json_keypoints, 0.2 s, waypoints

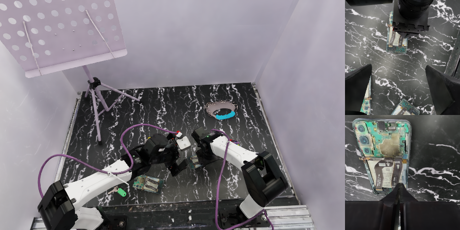R 253 -152 35, 10 -12 -99, -95 -30 -6, 0. L 229 -46 171, 30 -78 -56, -93 -36 0, 91. Camera -93 -18 974, 56 0 -83, -4 -100 -3
{"right": {"points": [240.2, -137.6, 153.3, 262.3, -149.4, 35.5, 243.2, -155.3, 34.2]}, "left": {"points": [192.9, 47.3, 237.3, 177.2, -66.0, 170.9, 280.9, -25.4, 170.5]}}

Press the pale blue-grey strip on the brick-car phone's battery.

{"right": {"points": [243.0, -138.0, 147.4, 262.2, -151.4, 29.2, 243.1, -157.3, 28.5]}, "left": {"points": [192.5, 47.3, 237.5, 177.2, -66.3, 171.2, 281.2, -25.4, 171.4]}}
